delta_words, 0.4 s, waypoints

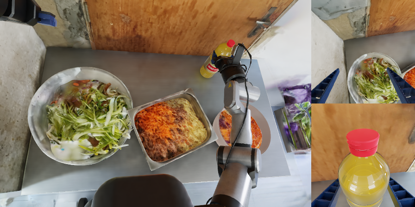R 445 700 561, 3 37 93, 100 1 -4, 75. L -253 407 370, 4 83 55, 100 1 -8, 101. Camera 886, 15 92 36, 99 -16 0

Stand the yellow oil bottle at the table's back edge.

R left 2 down 1 away 1 tipaway 0 open 15
